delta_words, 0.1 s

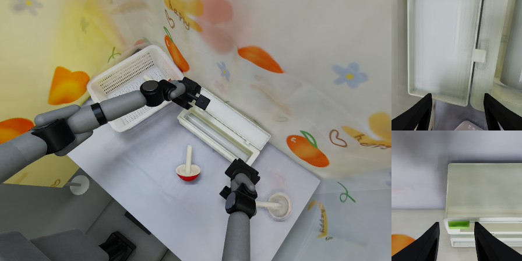R 186 807 108, 36 81 45, -78 0 62, 35. L -6 799 376, 40 91 12, -51 33 -80, 54. Camera 897, 0 96 29, 100 0 0

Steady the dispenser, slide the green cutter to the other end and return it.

R up 1 away 2 tipaway 0 close 23 L left 1 down 5 near 2 tipaway 0 open 1
